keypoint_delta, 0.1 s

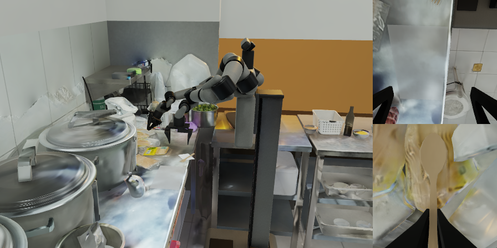R -243 773 2033, -54 83 -12, -37 -10 92, 9. L -38 665 1560, -2 100 -2, 99 1 -12, 89. Camera 833, 0 34 94, 100 0 0

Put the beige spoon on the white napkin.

R504479502497498506500499497 L500500500496500501504500499
